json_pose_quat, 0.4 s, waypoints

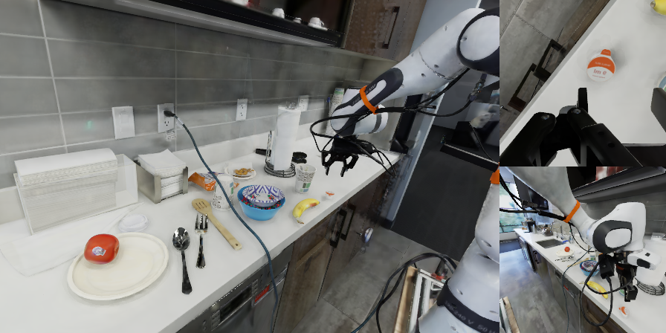R 450 -354 128, 4 -13 -99, 85 53 -4, 57. Camera 189 635 535, 52 -75 -40, -79 -60 11
{"arm": {"position": [0.450, -0.354, 0.128], "rotation": [0.048, 0.481, 0.874, -0.049], "gripper": 0.057}}

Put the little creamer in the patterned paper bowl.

{"arm": {"position": [0.451, -0.370, 0.103], "rotation": [0.044, 0.444, 0.894, -0.026], "gripper": 0.056}}
